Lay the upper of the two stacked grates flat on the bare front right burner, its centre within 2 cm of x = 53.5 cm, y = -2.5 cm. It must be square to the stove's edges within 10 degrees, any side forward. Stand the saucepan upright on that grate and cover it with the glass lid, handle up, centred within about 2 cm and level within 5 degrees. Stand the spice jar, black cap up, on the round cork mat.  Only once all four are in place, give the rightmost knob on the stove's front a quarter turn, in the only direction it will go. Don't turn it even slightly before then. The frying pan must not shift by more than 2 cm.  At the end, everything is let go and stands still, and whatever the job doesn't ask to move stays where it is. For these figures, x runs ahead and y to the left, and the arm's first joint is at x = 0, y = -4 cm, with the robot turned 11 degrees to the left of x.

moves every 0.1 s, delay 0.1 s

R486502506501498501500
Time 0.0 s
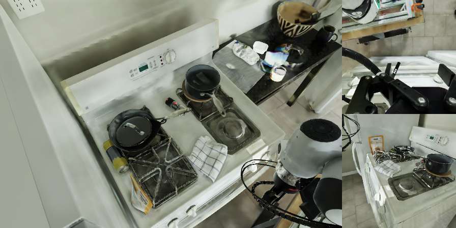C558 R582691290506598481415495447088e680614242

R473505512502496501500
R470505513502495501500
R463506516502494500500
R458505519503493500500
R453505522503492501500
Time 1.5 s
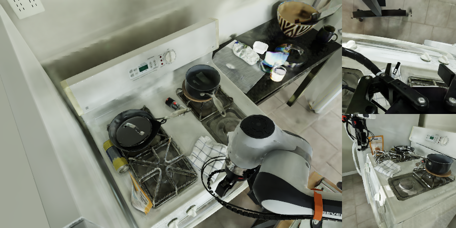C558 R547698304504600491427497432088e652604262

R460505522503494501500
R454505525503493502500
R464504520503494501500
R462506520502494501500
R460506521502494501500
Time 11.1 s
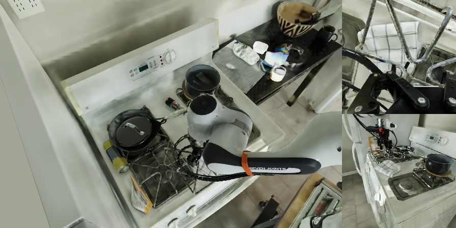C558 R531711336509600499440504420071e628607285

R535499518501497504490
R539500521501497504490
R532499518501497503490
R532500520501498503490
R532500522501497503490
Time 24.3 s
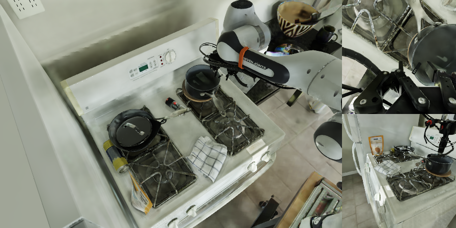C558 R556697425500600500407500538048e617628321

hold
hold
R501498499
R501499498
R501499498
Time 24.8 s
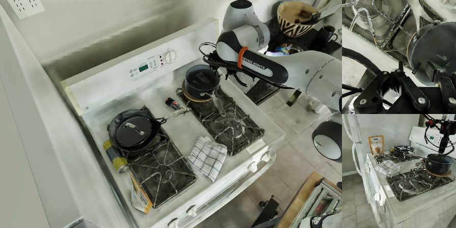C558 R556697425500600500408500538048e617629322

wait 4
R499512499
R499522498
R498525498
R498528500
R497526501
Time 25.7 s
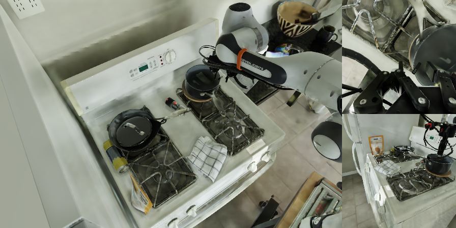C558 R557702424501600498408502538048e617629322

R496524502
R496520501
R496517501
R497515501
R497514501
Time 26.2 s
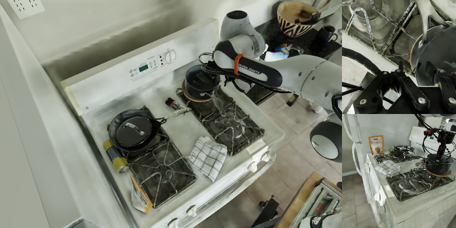C558 R557708424501600497408502538048e616630322

R497514501
R497513501
R496512501
R496509501
R496507502
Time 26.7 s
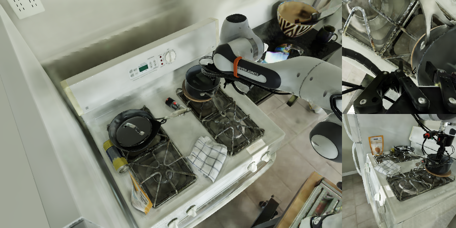C558 R557711424501600497408502538048e616630322

R496506502503500501500
R496505502503500501500
R497505501503500501460
R497505501502500501460
R499504500502500501460
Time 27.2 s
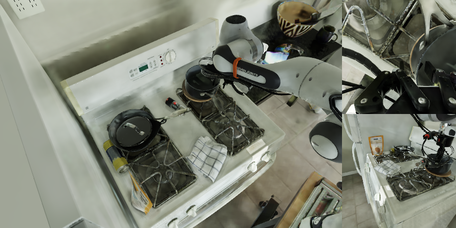C558 R556712424501600499408501538035e616630322

R500502500501500500465
R501499499501500500475
R501497498500500500485
R501497498
R501497498
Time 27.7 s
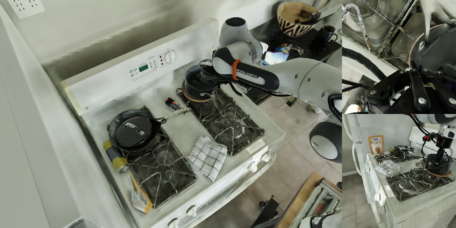C558 R556713425500600500408500538004e616630322

R501497498
R501497498
R501497498
R501497499
R501497499
R501497500
R500497500
R500497500
R500497500
R500498500
R501498500
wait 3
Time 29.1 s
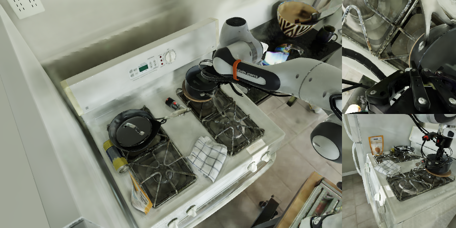C558 R556713424500600500408500538004e617629321

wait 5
R500486501
R500471501
R506464497501493500496
R512461494501487501496
R519472488501479501496
R524484483500474501496
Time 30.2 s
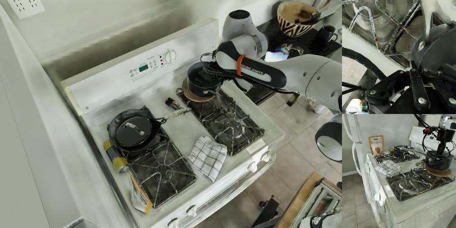C558 R559703423501600500405501530004e619626319

R528494478500471501496
R529499476500470501496
R527500476501470502496
R525500477502470503496
R524500477502469503496
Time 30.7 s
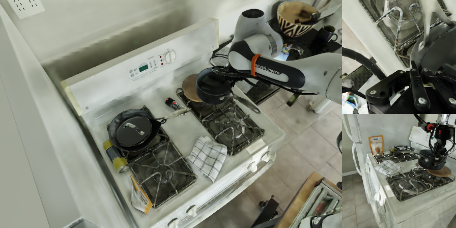C558 R570701414503600497400503496004e626618312

R523500477503469503496
R522500478503469504496
R520500478503470504496
R519500478503470503496
R518500479503470503496
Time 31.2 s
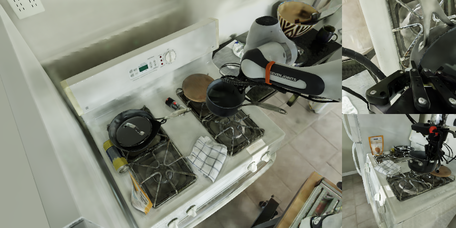C558 R579702405503600497408501460004e633611303

R517501479503470503496
R517501480503470503496
R515507484503474503496
R512513487503477503496
R507519494503485503496
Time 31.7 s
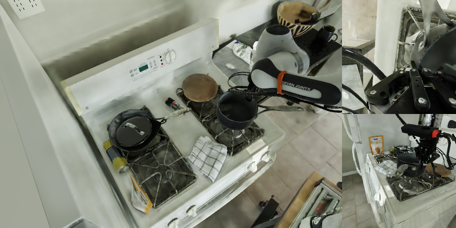C558 R586704396503600497427500432004e637608296

R502521500503491503496
R499517505504495503496
R497513508504497503496
R497510510503497503496
R497509511503498503496
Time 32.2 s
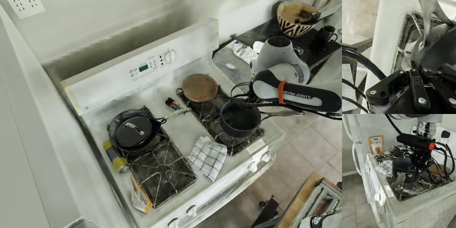C558 R587711393503600497432500427004e638607294

R496508511503498503496
R496507512503498503496
R495507512503498503496
R495508513503499503496
R494508513503499503496
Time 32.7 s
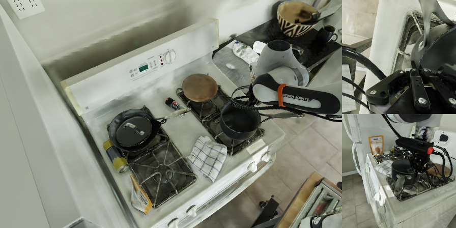C558 R588714393502600498432500427004e638607294

R494507513502499502496
R494504513502499502496
R494502514502499502496
R494501514503499503496
R494501514503499503496
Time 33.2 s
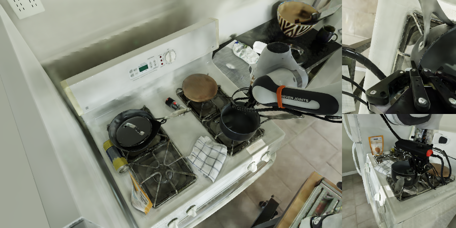C558 R588715392502600498432500427004e638607294

R494501514503499502496
R495501511
R496501509
R497502507
R497502505
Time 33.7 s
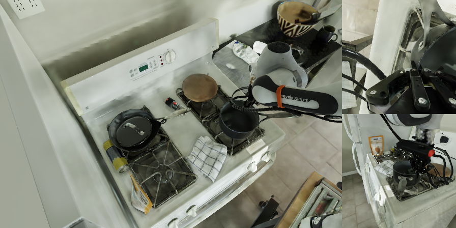C558 R587715395501600500433501426004e638607295

R498502503
R498501501
hold
hold
hold
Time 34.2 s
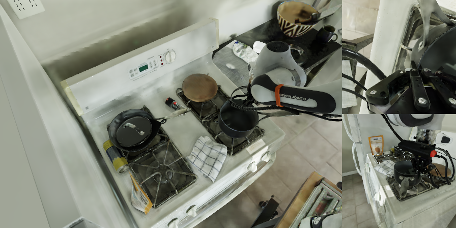C558 R586715396501600501433501426004e637608296

hold
R500500498499500501529
R500500498499500501529
R500500499499500500527
R502502498499500500517
R503503497499500499508
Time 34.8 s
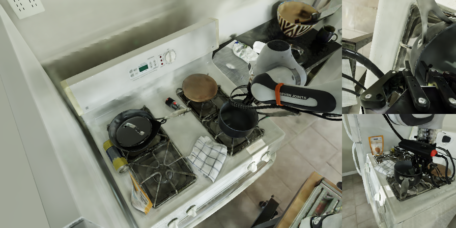C558 R586715397499600501433500426033e637608296

R503504497
R503504497
R503503497
R502502497
R502501497
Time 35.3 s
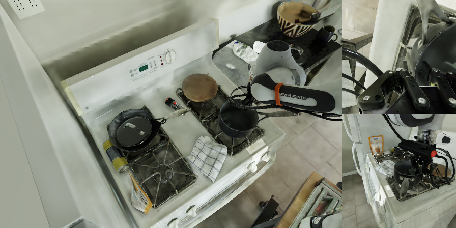C558 R586716397500600500433500426033e637608296

R502500498
R502500498
R501499498
R501499499
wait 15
R500484499
R500468499
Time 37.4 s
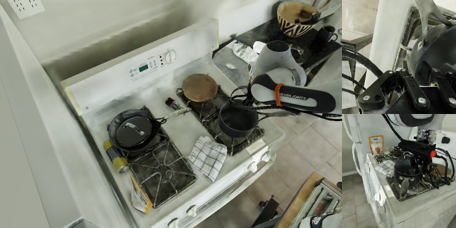C558 R586715396500600500433500426033e638607295

R491455502
R482447506501500501500
R467462510502499501506
R457481513502500501506
R449497515502500500505
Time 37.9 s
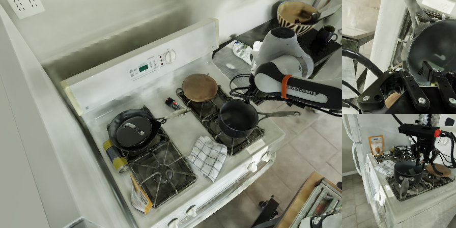C558 R581699396499600502434501425039e638607293

R460506514
R459510518500501499505
R457511521501502499505
R451509522501502500505
R459508519
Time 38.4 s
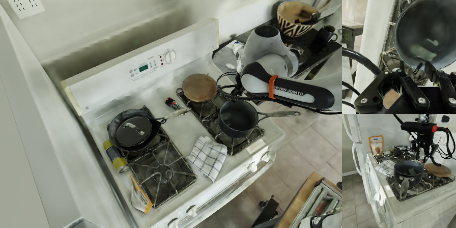C558 R567700398499600504435502424044e633609298

R457508519501501500505
R455508520501501500505
R449508521502501500500
R459508518
R457510518
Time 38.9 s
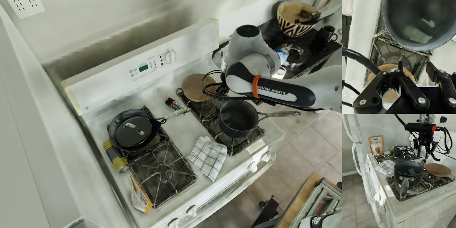C558 R553701402498600506436504423049e627613304

R455510519501501499500
R449510520
R458509518
R456513517501502500509
R454515517501502500509
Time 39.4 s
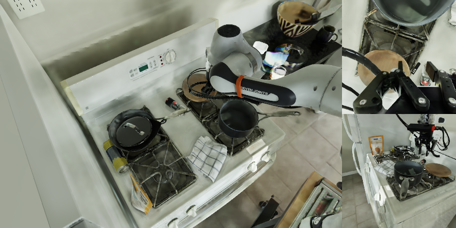C558 R540702405498600508437505422052e619620310

R449517517501501500507
R458515514
R457520513
R456524512501502500500
R451527511
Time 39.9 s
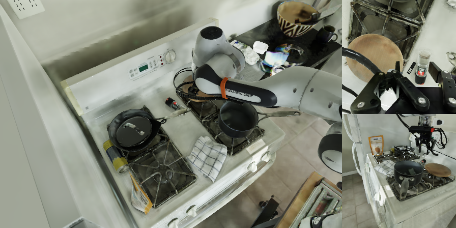C558 R527705407497600509438506422059e611627315

R460524509
R463526507501501500500
R467526506
R470525505
R472524504
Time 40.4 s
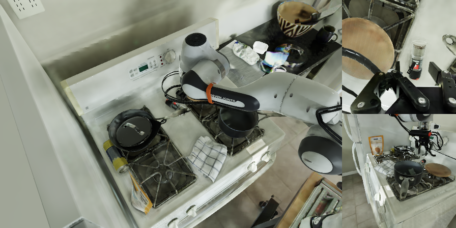C558 R515712408497599510438506422059e605636319

R476522504
R479520504
R482518503
R484516503
R485516502
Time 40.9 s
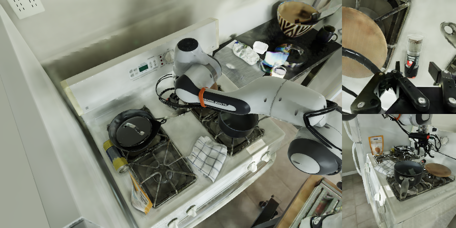C558 R510716408497599510438506422059e601641320

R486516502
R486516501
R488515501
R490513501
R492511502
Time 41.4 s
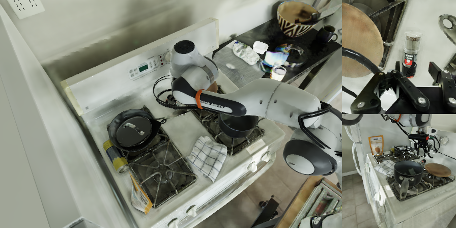C558 R507718408497599510438506422059e599644321

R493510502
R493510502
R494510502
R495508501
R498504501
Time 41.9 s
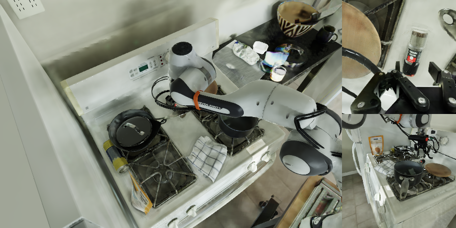C558 R506721408497599510437506423059e598646321

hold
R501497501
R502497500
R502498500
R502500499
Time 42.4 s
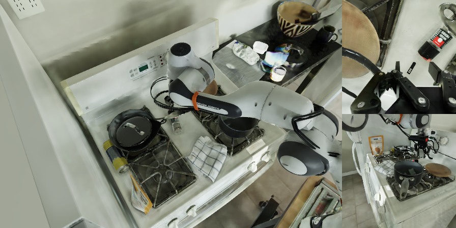C558 R505721408497599510437506423059e597648322

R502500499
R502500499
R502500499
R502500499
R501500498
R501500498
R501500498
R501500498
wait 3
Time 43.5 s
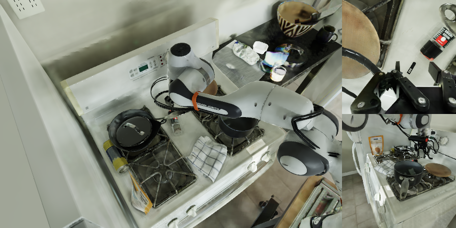C558 R506721408498599510437507423059e597648322

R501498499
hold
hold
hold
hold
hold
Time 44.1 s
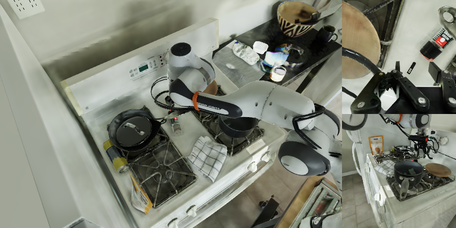C558 R506720408498599510437507423059e597647321

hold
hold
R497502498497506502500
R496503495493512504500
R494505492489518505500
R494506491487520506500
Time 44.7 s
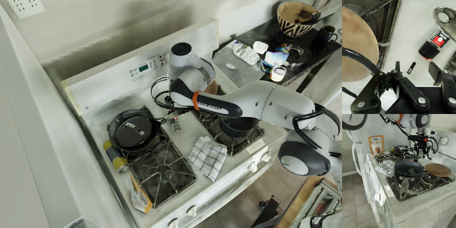C558 R506721406496600507431502428059e598647322

R493506493486522506500
R491507494485522506500
R490509495485522506500
R489509495485522506500
R489510495485522506500
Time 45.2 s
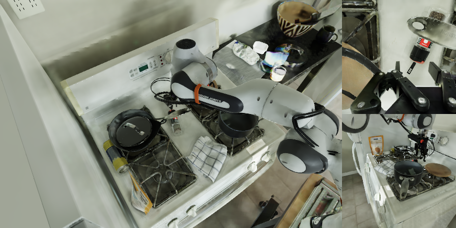C558 R505722402491599493415489449059e598649324

R490510494484523506500
R490514494485520505500
R490518493487518505500
R489521494490512504500
R489522495494507503500
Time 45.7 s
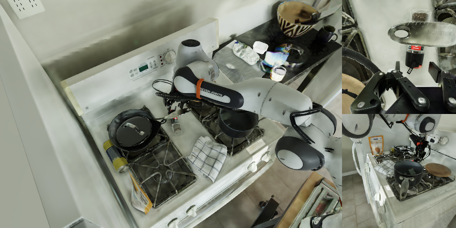C558 R504727399484597481406479471059e599652326

R489520497496504503500
R489517498498503503500
R490515499498503503500
R490514500498503503500
R490513500499503503500
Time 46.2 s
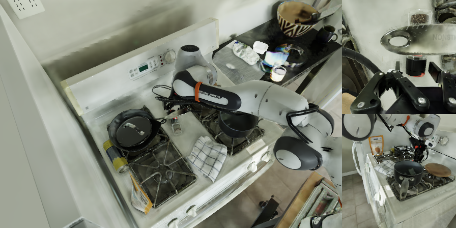C558 R503732397484597479406479473059e599653327

R490511501499503503500
R490510501499502503500
R490510501499502503500
R490508501499502503500
R491507502499502503500
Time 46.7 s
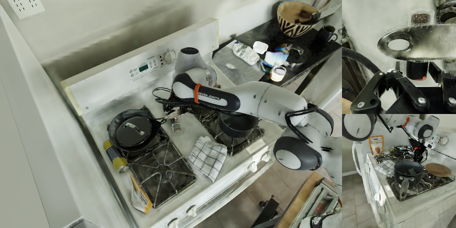C558 R503734397484597479406479474059e598654327

R491506502499502503500
R491505502499502503500
R491505502499502503500
R491505502499502503500
R492504502499502503460
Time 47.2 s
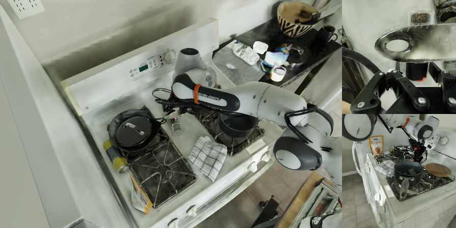C558 R502735396483596479406478474059e598654327

R495503503499501502460
R497501503499501501460
R499499503500501501460
R499498503500500500460
R499498501500500500460
